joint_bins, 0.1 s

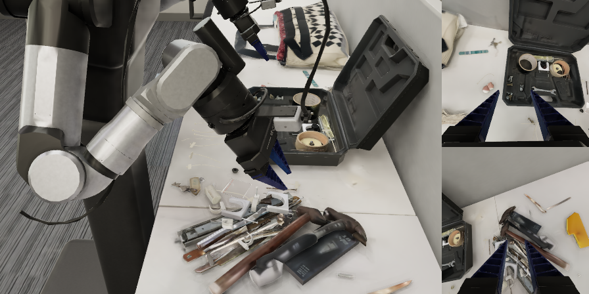R joints -5 -31 5 -145 -20 96 -44, 360 -242 172, 64 1 -76, -22 -96 -20, 39. L joints 15 39 24 -137 48 79 71, 331 360 166, 62 -6 -78, 7 -99 13, 70. Camera 290 -860 670, -7 82 -57, 100 7 -1

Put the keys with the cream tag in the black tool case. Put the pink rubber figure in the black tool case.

112 120 156 128 130 144 177 93 118 132 125 138 127 141 114 171
